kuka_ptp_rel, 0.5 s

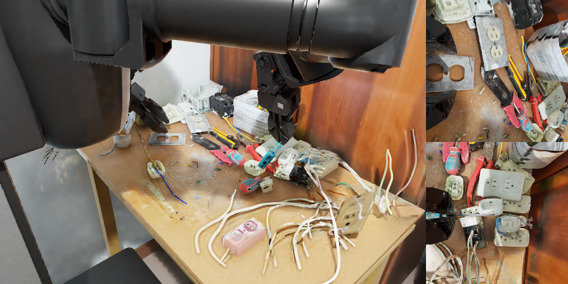R joints 89 -124 -73 -114 -140 26 -59, 430 -184 129, 27 3 -96, 9 -100 0, 3. L joints 31 2 4 -138 -38 46 -60, 320 187 48, 54 -41 -74, -61 -79 -1, 56. Camera -183 -643 595, 54 65 -53, 77 -64 0

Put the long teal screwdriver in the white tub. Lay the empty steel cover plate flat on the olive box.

R: GRIP(0.0)
L: PTP_REL {A1 -0.20, A2 -0.85, A3 0.47, A4 0.35, A5 -0.61, A6 -0.68, A7 -0.96}
L: GRIP(58.2)
